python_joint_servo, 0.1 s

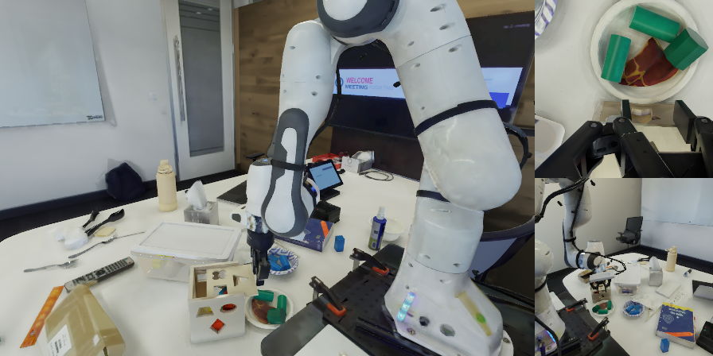R joints 21 27 -1 -153 -4 182 -38, 368 144 129, 3 0 -100, -88 47 -2, 44. Camera -99 561 659, 68 -64 -34, -67 -74 3
arm.servo_j([0.374, 0.472, -0.021, -2.671, -0.073, 3.171, -0.667])
arm.gripper.move(0.044)

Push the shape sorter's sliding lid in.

arm.servo_j([0.376, 0.485, 0.005, -2.622, -0.050, 3.112, -0.637])
